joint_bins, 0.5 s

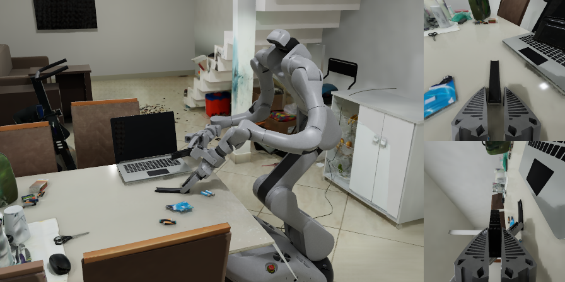R joints -69 -10 10 -99 89 -59 16, 466 -20 142, 62 78 0, 1 0 -100, 34. L joints 45 40 24 -120 -57 59 24, 539 117 20, 61 -27 -75, -41 -91 0, 49. Camera 972 1692 843, -32 -88 -34, -94 34 0

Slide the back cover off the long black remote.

128 128 128 128 128 128 128 0 127 128 129 128 127 128 129 108
